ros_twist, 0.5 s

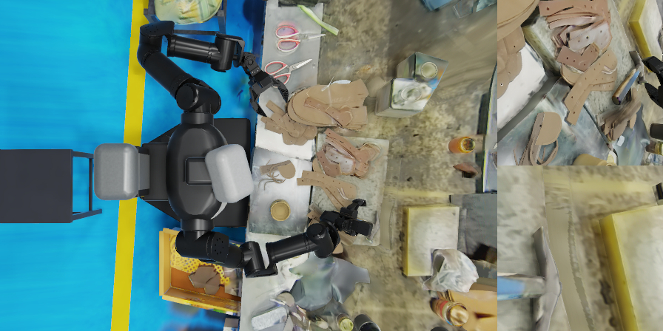R 636 -187 97, 65 -2 -76, -20 -97 -15, 92. L 277 241 190, 49 -70 -53, -82 -57 0, 92. Camera 158 -13 2000, 0 2 -100, 100 -1 0

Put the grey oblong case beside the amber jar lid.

right_twist: {linear: {x: -0.151, y: -0.011, z: 0.103}, angular: {x: 0.61, y: -0.32, z: 0.27}}
right_gripper: {position: 0.092}
left_twist: {linear: {x: 0.000, y: 0.000, z: 0.000}, angular: {x: 0.00, y: 0.00, z: 0.00}}
left_gripper: {position: 0.092}
